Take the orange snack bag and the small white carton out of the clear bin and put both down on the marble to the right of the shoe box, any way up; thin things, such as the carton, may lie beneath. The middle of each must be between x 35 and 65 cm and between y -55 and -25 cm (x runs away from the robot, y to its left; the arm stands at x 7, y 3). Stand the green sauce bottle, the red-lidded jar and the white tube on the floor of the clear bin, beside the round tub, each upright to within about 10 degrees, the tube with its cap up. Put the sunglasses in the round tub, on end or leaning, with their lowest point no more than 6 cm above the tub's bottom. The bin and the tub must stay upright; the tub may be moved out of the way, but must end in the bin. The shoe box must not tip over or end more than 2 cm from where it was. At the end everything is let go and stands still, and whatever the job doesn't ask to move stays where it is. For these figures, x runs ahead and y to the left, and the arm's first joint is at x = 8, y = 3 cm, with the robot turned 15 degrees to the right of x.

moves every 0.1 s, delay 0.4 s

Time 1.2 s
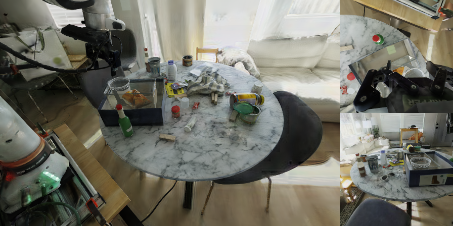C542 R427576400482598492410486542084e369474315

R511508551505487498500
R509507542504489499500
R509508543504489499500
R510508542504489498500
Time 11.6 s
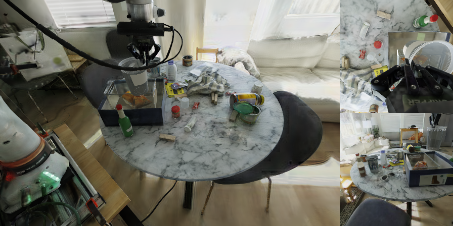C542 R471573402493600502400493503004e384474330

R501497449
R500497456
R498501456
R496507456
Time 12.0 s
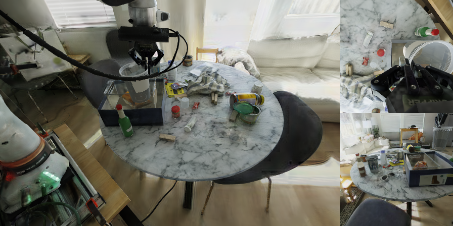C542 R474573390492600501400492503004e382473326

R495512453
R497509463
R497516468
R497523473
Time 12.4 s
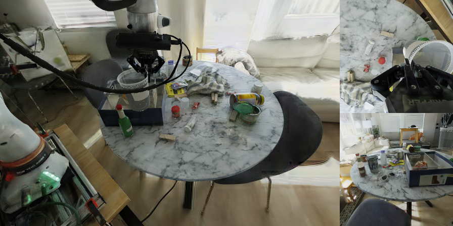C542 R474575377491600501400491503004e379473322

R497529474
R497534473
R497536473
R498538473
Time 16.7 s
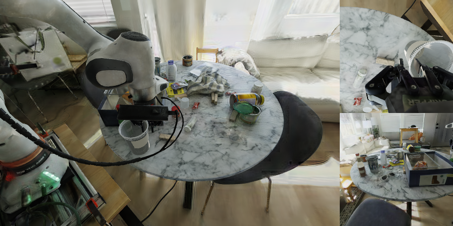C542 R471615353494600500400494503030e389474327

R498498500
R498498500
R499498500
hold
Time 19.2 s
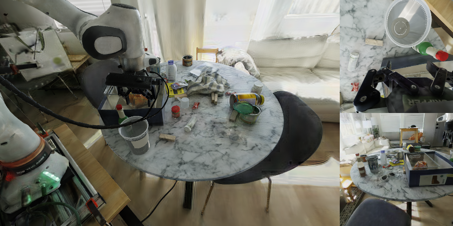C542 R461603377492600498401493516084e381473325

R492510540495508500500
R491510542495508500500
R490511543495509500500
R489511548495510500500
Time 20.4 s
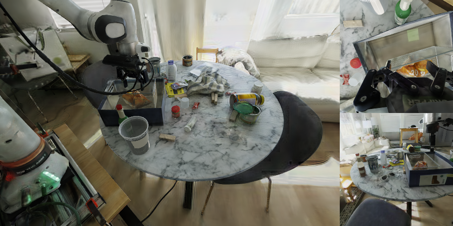C542 R450604410494599490406497534084e387475340

R495511520497505500500
R495510518497504500500
R495510517497504500500
R495510517497504500500
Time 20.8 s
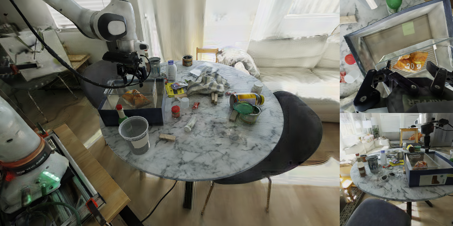C542 R448605417494599489408498538084e388477345

R495510517497504500500
R495511515497504500500
R496511512498503500500
R497510510498503500500
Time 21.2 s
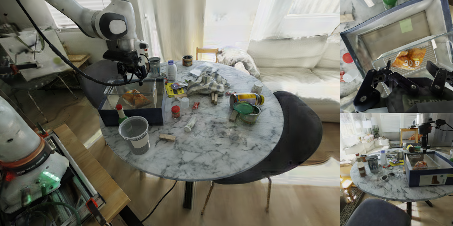C542 R447605421493599488408499540084e389477347

R497510508498502500500
R497509508498502500500
R497509507498502500500
R497509507
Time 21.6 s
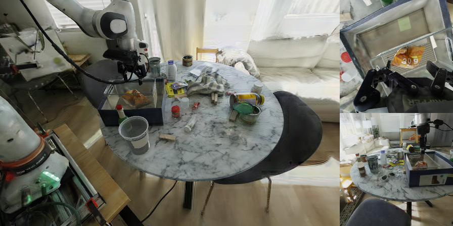C542 R446605423493599488409499541084e390478349

R499507505
R500504502
hold
R501498499
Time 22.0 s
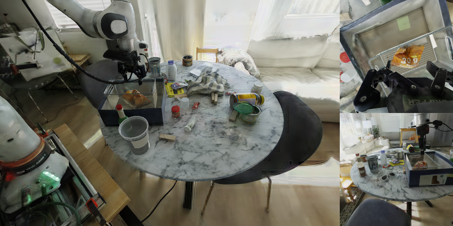C542 R446606424493599487409499542084e390478350

R501497498
R501498498
R500498497
R500498497
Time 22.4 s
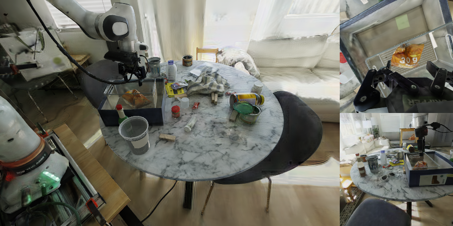C542 R445608425493599486410499543084e391479352

R500498497
R500498497
R500498498
R500498498
R500499498
R500500498
R500500498
R500501498
R500501498
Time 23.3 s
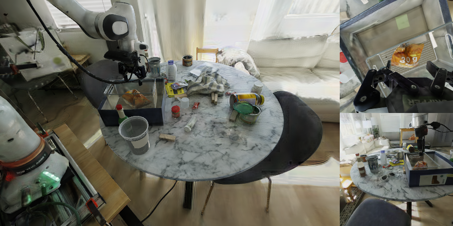C542 R445608426493599486410500543084e391479352

R500515498
R500529498
R501542500
R503548503
R504548506
R505542507
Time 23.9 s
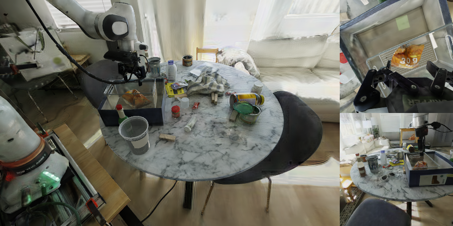C542 R445609424493599485410500543084e391479352

R505534508
R505527508
R505523508
R505520508
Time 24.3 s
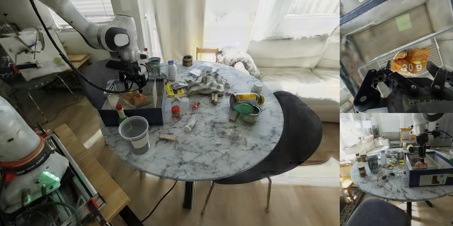C542 R444619423493599485410500543084e394482356

R505519508
R504518508
R504518508
R504518508
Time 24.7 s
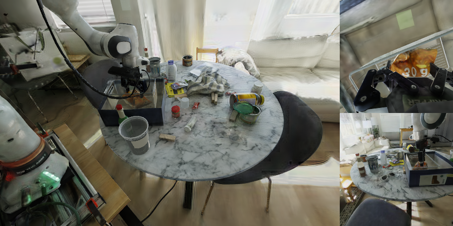C542 R444626423493598484410500543084e396484360

R504516508
R504513508
R504510508
R504508508
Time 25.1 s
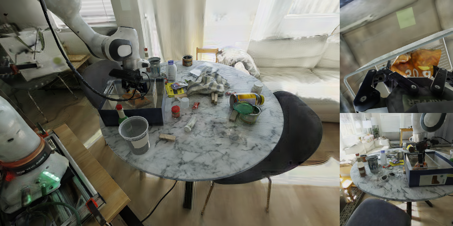C542 R444629423493598484410500543084e397485361

R504508508
R503507507
R502506506
R501503505
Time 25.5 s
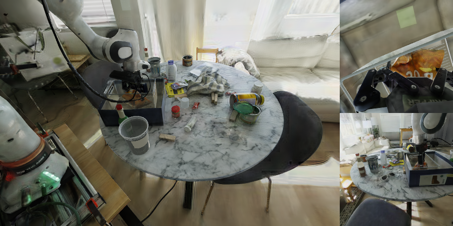C542 R445631423493599484410500543084e398486362

R500501505
R500499503
hold
hold
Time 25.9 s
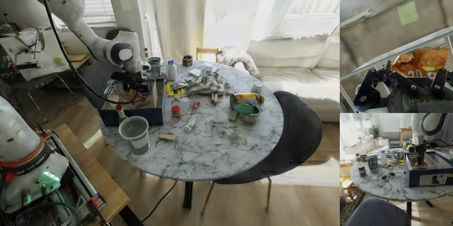C542 R446633424494599486410501543084e399487363

hold
R499499498
R499499499
R499499499
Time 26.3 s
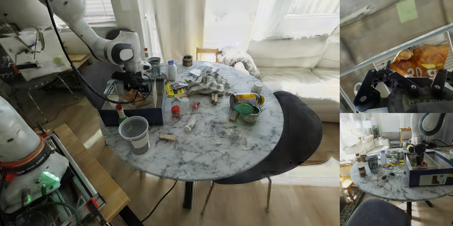C542 R446633425493599486410500543084e399487364

R499499499
R499499498
R499499498
R499499498
R499499498500500500460
R499499498500500500460
R499499498500500500460
R499499499500500500460
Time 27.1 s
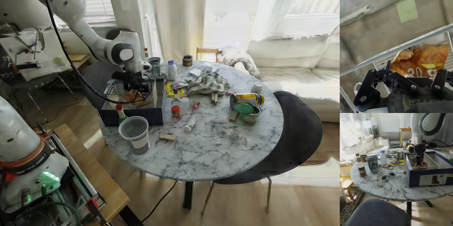C542 R446633425493599486410500543084e399487364

R499500498499500500460
R498500498499500500460
R498500498499500500460
R499500499500500500460
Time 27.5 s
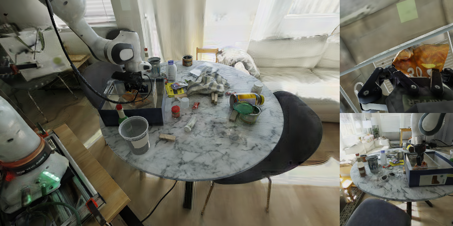C542 R446633425493599487410500543064e399487364

hold
hold
hold
hold
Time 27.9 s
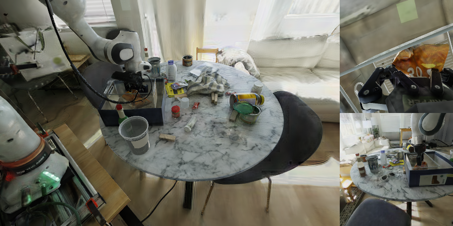C542 R446633425493599486410500543063e399487363

R499485499
R499470499
R499446500
R500427501
R501415501
R502410501
R510422498
R517435494
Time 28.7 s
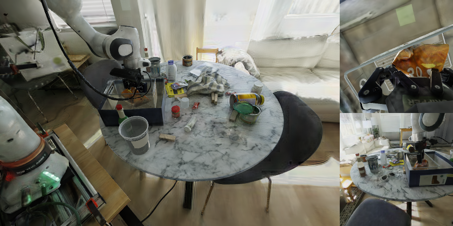C542 R445626424492599485410499543063e397484360

R531460488
R543479482
R551491479
R541497486
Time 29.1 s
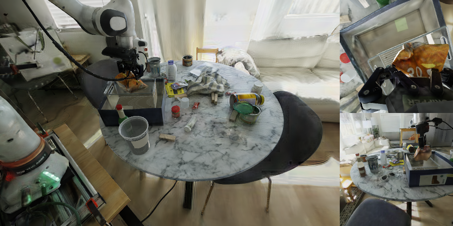C542 R445601424492599487410498543063e390478348

R542499488
R544500489498499498490
R550500486498499498490
R546500488498499498490
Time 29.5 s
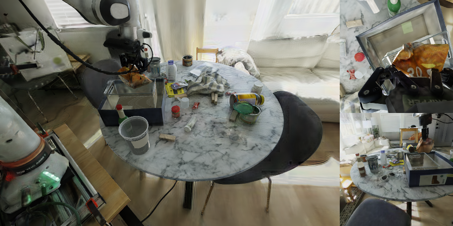C542 R453593418492599488410498544063e388476344

R548500487
R549500486498499498490
R553500484498499499490
R547500487498499499490
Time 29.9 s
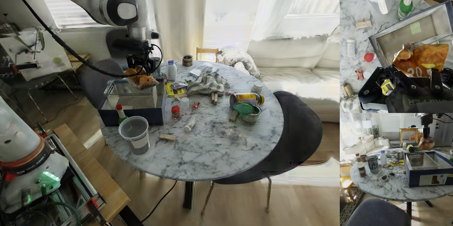C542 R463593413492599488410498544063e391477344

R548502486
R549503487
R553503485
R546503488
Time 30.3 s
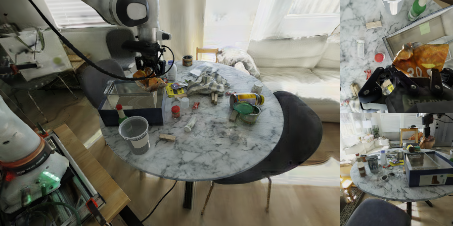C542 R474593407492599488410498544063e395478345

R547505488
R548507488
R552508486
R545507490
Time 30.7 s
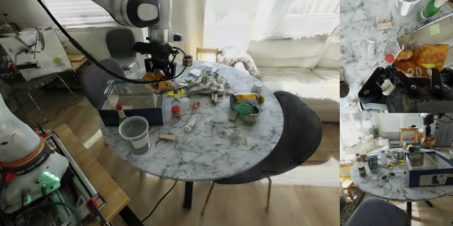C542 R485593401492599488410499543063e399480347

R546511489
R546515490
R549519488
R544517491
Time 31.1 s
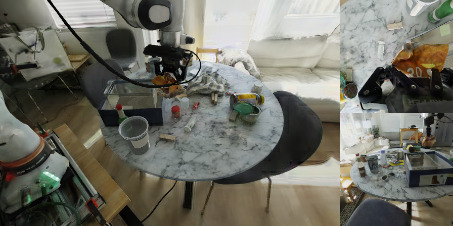C542 R496595396493599487410499543063e404483349

R545520490
R547522490
R550524488
R544521491
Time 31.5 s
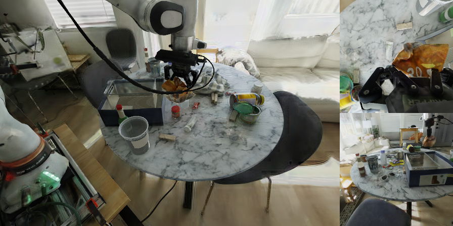C542 R506598391492599487410499543063e411487351

R546523490
R547524490
R550526489
R545522491
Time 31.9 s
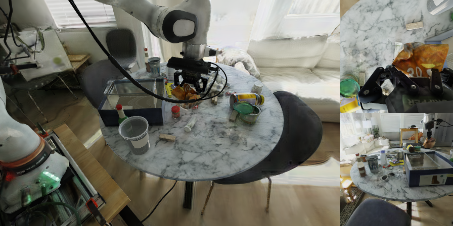C542 R515603386492599487410498543063e418492353

R546524490
R547525490
R549527488
R542524491
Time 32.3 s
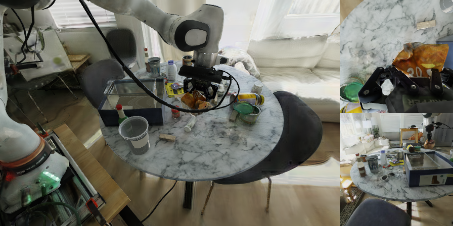C542 R525609381492599487410498544063e425498354

R539529492
R535531495
R532532497
R529531499
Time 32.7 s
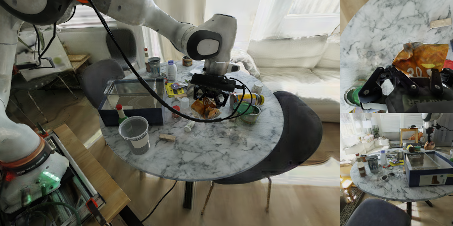C542 R535615376492599487410499544063e432506354

R524525501
R519522503
R515519504
R512517505
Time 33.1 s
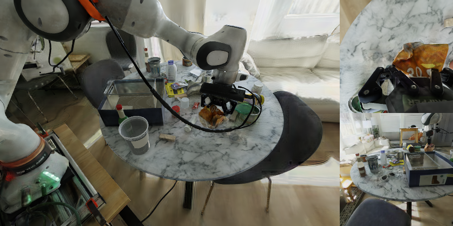C542 R542623372492599486410499544063e438514354

R510516505
R510515504
R510515504
R511516504
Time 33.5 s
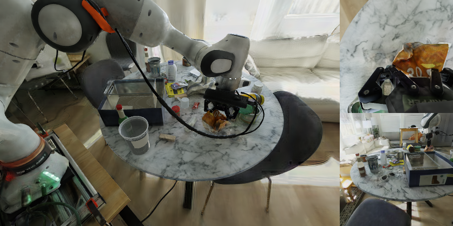C542 R545628371492599486410499544063e441520354

R511515504
R511512505
R511510505
R511508505
